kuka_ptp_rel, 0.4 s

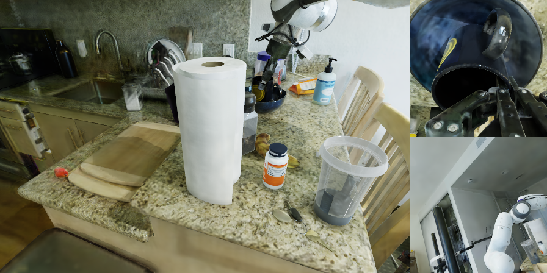R joints 1 37 -17 -72 28 115 -63, 774 -90 108, 22 21 -95, -63 78 2, 7. Camera 238 571 395, 69 -50 -52, -60 -80 -3

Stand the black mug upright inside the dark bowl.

PTP_REL {A1 -0.09, A2 0.47, A3 0.40, A4 -1.12, A5 0.23, A6 1.50, A7 -0.54}
GRIP(3.2)
